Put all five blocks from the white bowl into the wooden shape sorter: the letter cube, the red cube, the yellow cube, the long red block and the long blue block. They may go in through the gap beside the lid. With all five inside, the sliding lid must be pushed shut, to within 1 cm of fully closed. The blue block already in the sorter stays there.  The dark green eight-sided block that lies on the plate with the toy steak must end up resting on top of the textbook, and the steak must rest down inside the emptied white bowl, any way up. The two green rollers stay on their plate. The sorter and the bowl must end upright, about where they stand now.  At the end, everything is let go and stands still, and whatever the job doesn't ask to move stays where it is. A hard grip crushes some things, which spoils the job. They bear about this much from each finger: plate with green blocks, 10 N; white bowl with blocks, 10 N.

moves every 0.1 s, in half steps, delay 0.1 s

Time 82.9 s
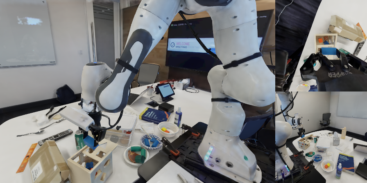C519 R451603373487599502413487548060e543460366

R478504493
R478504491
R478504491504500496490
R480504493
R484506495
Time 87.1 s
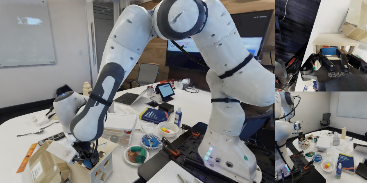C519 R451630369515598510413509549060e523481360

R500506502
R498504500
R498504500
R500504498
R500504498
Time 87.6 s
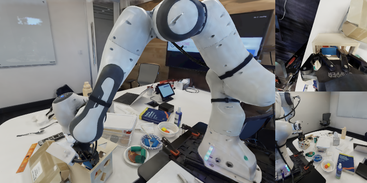C519 R451630369516598510413509549060e522481359

hold
hold
hold
hold
hold
R500500498500500500514
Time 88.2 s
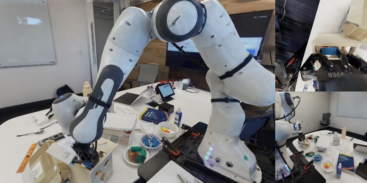C519 R451631369516598510413509549060e522482359

R500500500500500500507
R500500500500500500507
hold
R494486498
R486472497
